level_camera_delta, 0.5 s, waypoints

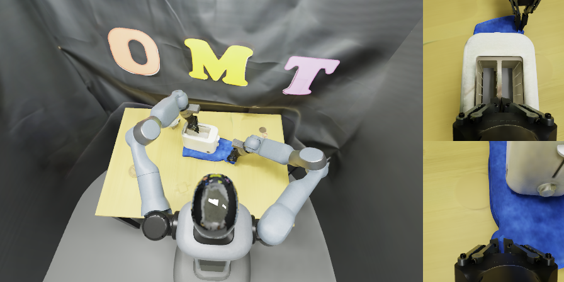R 96 1372 616, -43 90 9, 21 1 98, 9. L -89 1236 743, 29 95 -9, -28 -1 -96, 5. Camera 1404, 0 88 48, 100 0 0

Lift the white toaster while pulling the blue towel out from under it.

R501500501501500500491 L504479503501499499495
